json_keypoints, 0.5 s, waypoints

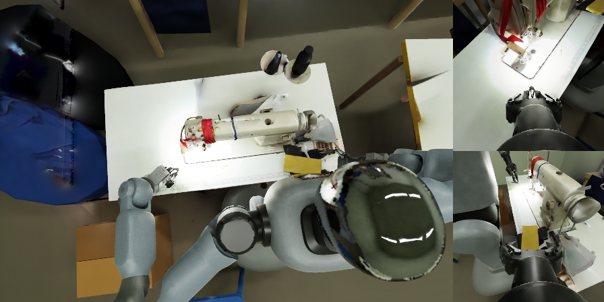R 167 -168 100, 17 64 -75, 97 -26 0, 94. L 218 434 49, 30 -25 -92, -81 -58 -11, 21. Camera 75 217 1136, 18 -1 -98, -12 -99 -1
{"right": {"points": [145.9, -244.4, 189.8, 111.6, -152.8, 100.0, 221.7, -182.5, 100.0]}, "left": {"points": [182.2, 464.0, 159.1, 202.0, 422.1, 46.5, 234.7, 445.6, 50.9]}}

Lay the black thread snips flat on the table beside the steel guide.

{"right": {"points": [146.0, -244.5, 189.7, 111.1, -152.7, 99.9, 222.3, -182.7, 99.9]}, "left": {"points": [171.4, 578.7, 154.1, 204.6, 547.9, 42.5, 218.6, 562.0, 44.6]}}
